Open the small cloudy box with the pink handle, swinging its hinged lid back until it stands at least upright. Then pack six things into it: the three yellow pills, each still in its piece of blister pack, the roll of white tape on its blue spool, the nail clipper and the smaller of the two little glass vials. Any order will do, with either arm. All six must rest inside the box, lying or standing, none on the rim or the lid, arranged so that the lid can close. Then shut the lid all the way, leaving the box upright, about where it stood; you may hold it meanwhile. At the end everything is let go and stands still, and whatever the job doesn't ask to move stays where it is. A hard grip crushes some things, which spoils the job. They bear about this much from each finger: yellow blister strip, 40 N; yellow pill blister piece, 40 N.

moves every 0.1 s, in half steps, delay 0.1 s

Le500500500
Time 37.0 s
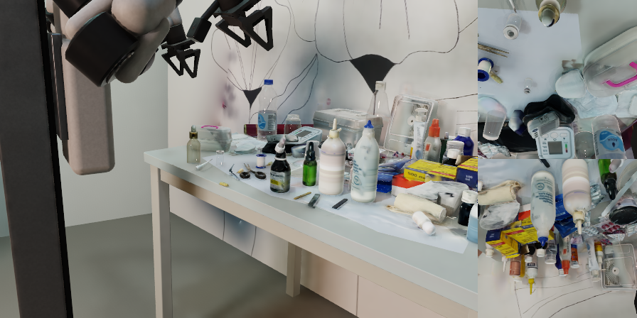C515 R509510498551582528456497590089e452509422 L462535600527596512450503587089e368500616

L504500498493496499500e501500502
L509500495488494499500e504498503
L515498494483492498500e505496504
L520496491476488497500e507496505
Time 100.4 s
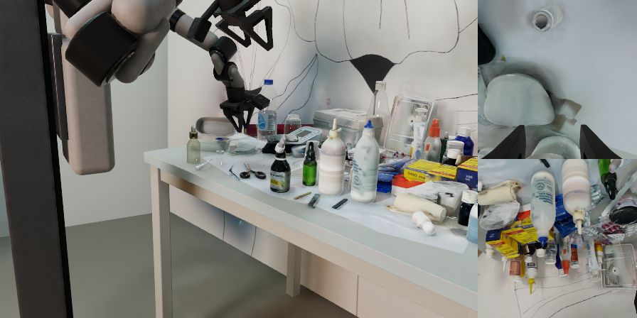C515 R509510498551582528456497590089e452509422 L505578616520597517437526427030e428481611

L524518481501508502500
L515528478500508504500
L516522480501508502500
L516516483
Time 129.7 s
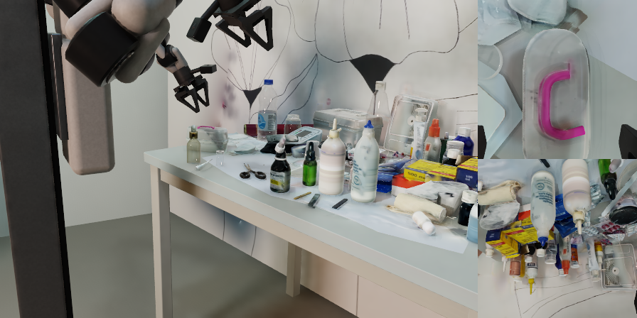C515 R509510498551582528456497590089e452509422 L470566638550586492467511406075e384467615

done
